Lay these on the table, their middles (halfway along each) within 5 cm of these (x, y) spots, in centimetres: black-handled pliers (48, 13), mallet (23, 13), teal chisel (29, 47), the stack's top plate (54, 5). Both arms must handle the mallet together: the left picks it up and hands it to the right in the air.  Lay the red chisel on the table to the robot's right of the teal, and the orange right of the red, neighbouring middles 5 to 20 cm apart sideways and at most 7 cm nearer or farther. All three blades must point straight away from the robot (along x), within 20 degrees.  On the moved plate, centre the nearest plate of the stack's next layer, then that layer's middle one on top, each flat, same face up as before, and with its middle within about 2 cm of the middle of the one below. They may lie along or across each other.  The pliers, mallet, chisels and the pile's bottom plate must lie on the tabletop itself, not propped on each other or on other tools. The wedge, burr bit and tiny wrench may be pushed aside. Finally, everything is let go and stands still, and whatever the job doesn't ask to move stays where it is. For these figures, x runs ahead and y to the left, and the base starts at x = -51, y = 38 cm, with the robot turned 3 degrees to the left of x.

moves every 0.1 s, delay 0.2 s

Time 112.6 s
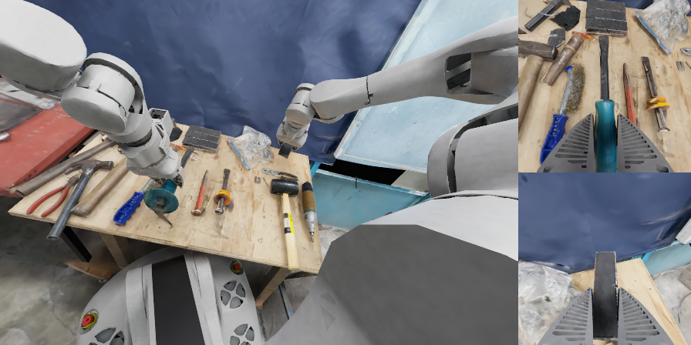C543 R565627426521580556593502462042e601514328 L468626351510592537600491496039e407491281 E473547

R515513499499502499490e505512496 L501507502
R515513499e505513496 L500507503
R515514497 L500509500
R514514497499501500490 L501510500
R514513499499502500490 L501510500
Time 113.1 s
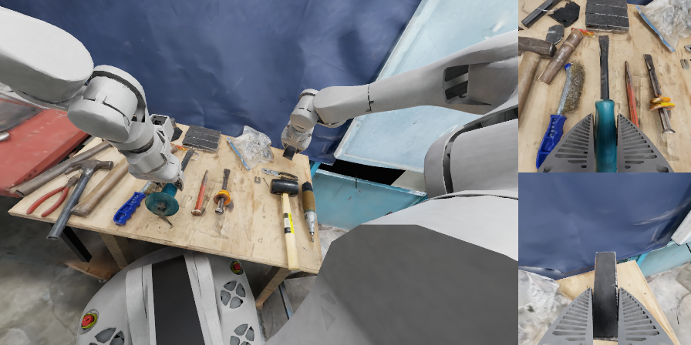C543 R570630427523580555592502460042e602517327 L468629351509592538600491496039e408492282 E473547

R511510497 L500507501
R506512497 L500508501
R504516497 L500511501
R504518498 L501514500
R503517499 L501515500
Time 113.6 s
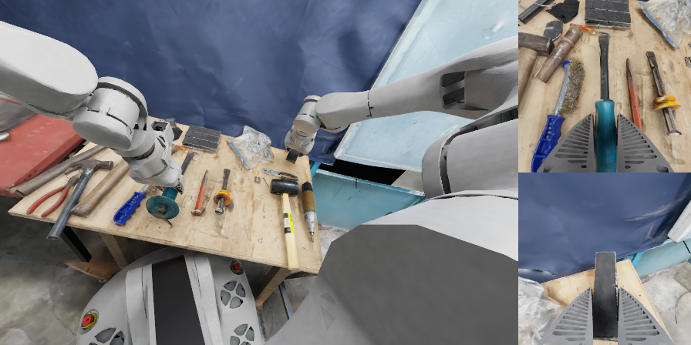C543 R575636427524580555591501459042e603520327 L468634352509592538600491496039e409495284 E473547

R503518498e499511501 L501515500
R503514498e500510500 L501510500
R504512496 L501508500
R501510497 L500508500
R499509499 L500509500
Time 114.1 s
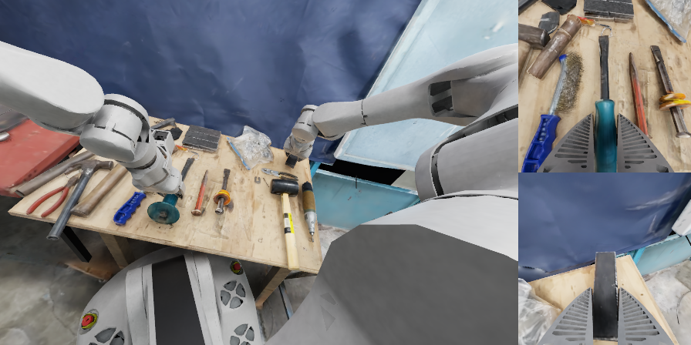C543 R576642427524581554591501458042e602523327 L468639352510592538600491496039e409499286 E473547

R500509499 L500509500
R500506498500500500517 L500505500500501500517
R499503498500500500517 L500502499500501500517
R498502498499500500516 L500501499500501501516
R499503497 L500502499500500501505
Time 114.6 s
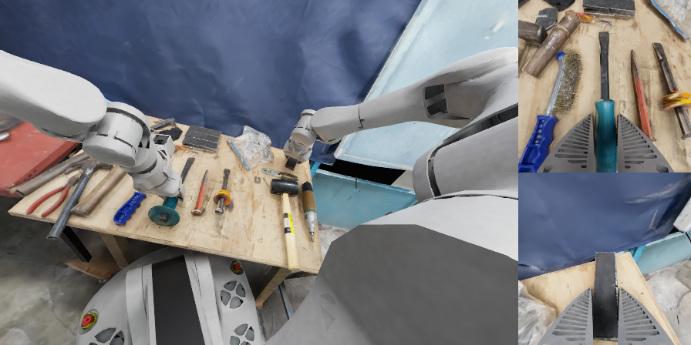C543 R576643428524580555591501458054e601524328 L468641352510592538600491496050e410500287 E473547

R500505495
R500505494
R500504496
R500503497
R501502498
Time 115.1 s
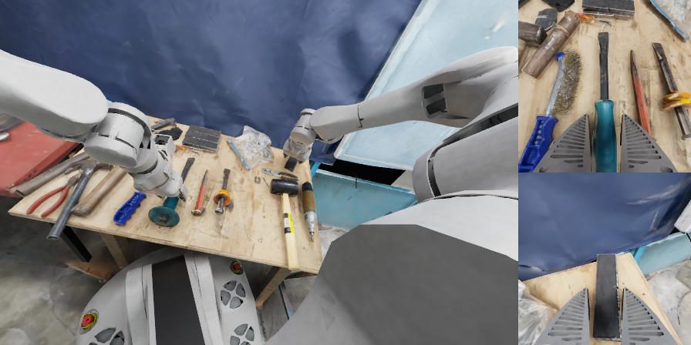C543 R576644428524580554591501459057e601523328 L468641352509592538600492496055e410499286 E473547

R501478499 L500476500
R501454499 L500453500
R489445504502497501500 L486446501
R479449505502495501500 L472451499502499502500
R482470503501494501515 L475469499
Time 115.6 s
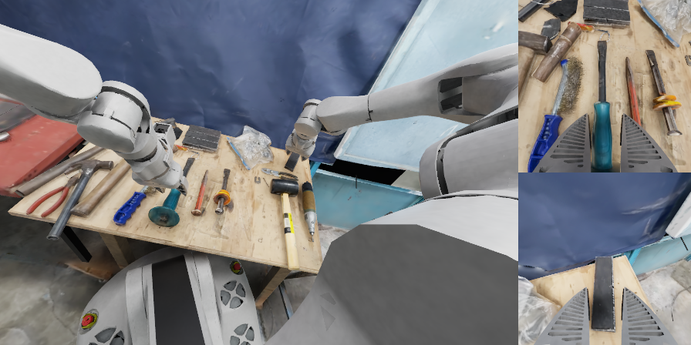C543 R574629426523581554592500461057e604520325 L465626351509592538600492496055e407492282 E473547

R487487503501494500515 L482486499e489493485
R489497500500495500508 L485494498500499501500
R488498501500495500500 L487494498
R489497501500495500500 L486495498501499501500
R489497501500494500500 L486495498
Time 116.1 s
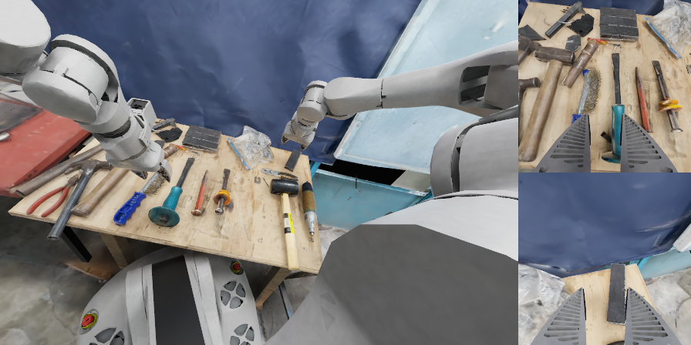C543 R567624427517581556595501469070e606517323 L456620351506592540600495498055e402486274 E473547

R489497501501494500500 L486494498
R490498500501495499500 L487494499500499501500
R489499500500495500500 L488495499
R488499500500495500500 L487495498501499501500
R488498501500495499500 L486495498
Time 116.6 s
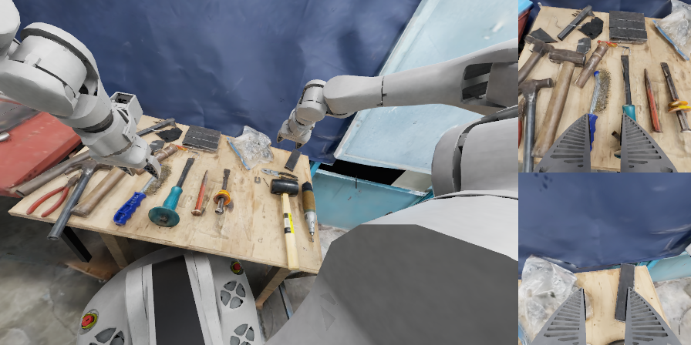C543 R561624426513581557597501477070e605516323 L449618351504591540600496499055e399485270 E473547

R487498501500495499500 L486494498
R486499501500494500500 L486494498500499501500
R485498501501494500500 L486494499
R486498501501495500500 L486495499501499501500
R487498501500495500500 L487495499
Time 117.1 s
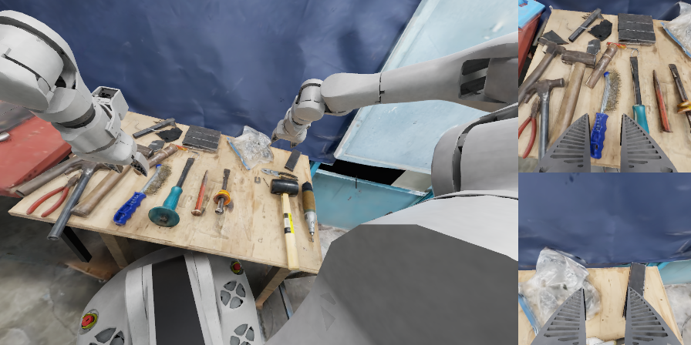C543 R555623426508581558599500486070e604515324 L441616350502591541600498501055e396483265 E473547

R487498502500494500500e500504500 L488494498
R486497502501494500500e500505500 L487494498501499500500
R489502499500495500500 L486494499
R487501500500495500500 L487495499501499501500
R486498501500495500500 L487494499
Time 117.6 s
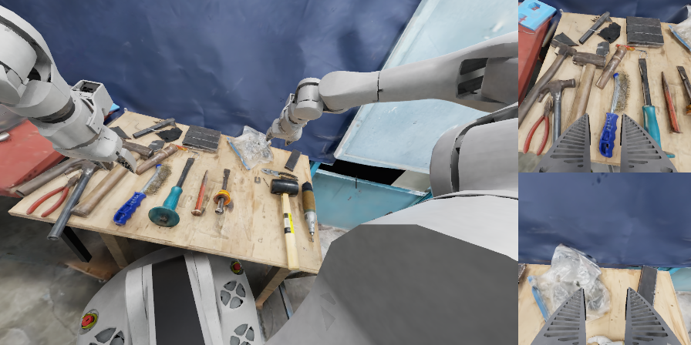C543 R549624426503582558600500495070e604515325 L434614349500590543600499503055e394483261 E473547

R486498501500495500500 L486494498
R486498502501494500500 L486494499500499501500
R487498502501495500500 L486494500
R487498501500494500500 L492497500
R484498501500492500500e499504501 L497498500
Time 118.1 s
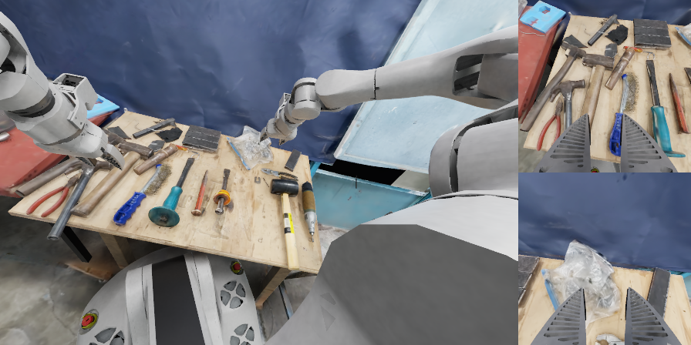C543 R542624426498582558600500504070e602515327 L428612349498590543600500504055e392482257 E473547

R484497501500491499500e500505501
R487502498500491499500
R489501499500493500500
R488500500500491500500
R486499501500487499500
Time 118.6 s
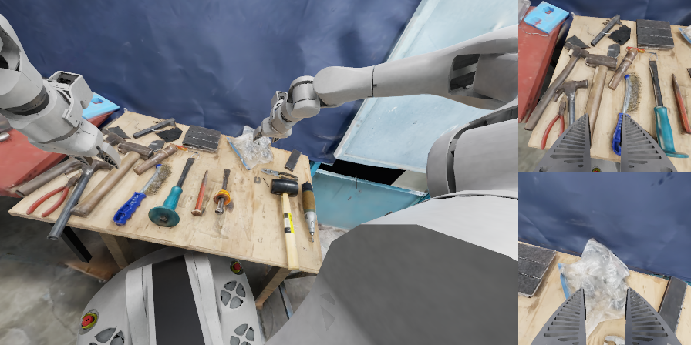C543 R535623426489582556598500519070e601515327 L428612349498590543600500504055e392482257 E473547

R487499501500487499500
R488499501500488499500
R487499500500487499500
R488499500500488499500
R489500500500488499500e498502502
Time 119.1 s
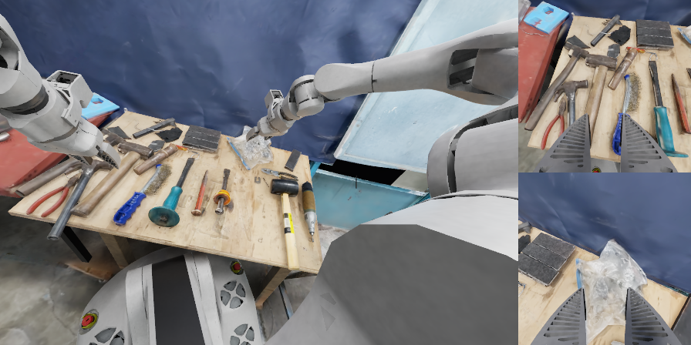C543 R527623426478582553592499539070e600514328 L428611349498590543600500504055e392482256 E473547

R488500500500487499500e498503502
R488501499500488499500
R488501500500487499500
R485499500500486499500
R487499500500488499500
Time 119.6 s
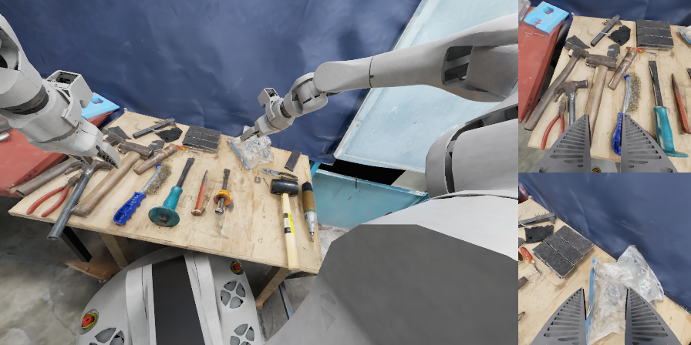C543 R520623425468583546581498559070e598514330 L428611349498590543600500504055e392482256 E473547

R486499500500488499500
R485499501500486500500
R485499501501487500500
R485498502501488500500
R483497501501486500500
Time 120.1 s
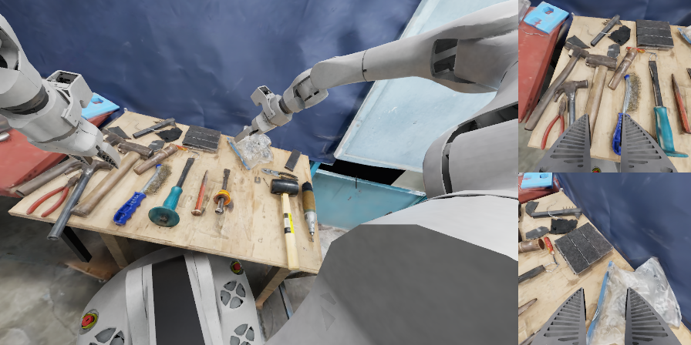C543 R513624425459583536564498577070e593512334 L428611349498590543600500504055e392482256 E473547

R484497502501487499500
R484498501500488499500
R484499501500487500500e489507507
R486499501501488500500e490509506
R493502499500493500500
